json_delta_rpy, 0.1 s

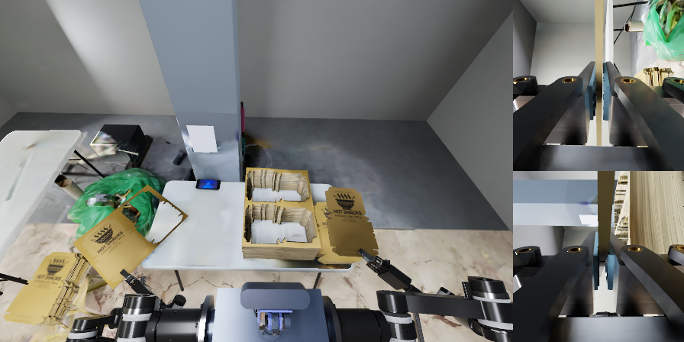R 297 -471 266, 66 75 7, 6 4 -100, 4. L 255 720 56, 55 83 -1, 0 -1 -100, 5. Camera -46 56 1305, 63 -2 -78, 0 -100 3

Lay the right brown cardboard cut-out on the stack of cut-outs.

{"right": {"position": {"x": -0.1, "y": -5.4, "z": -15.5}, "rotation": {"roll": 0.1, "pitch": 0.5, "yaw": 0.4}, "grip": 0.00}, "left": {"grip": 0.00}}
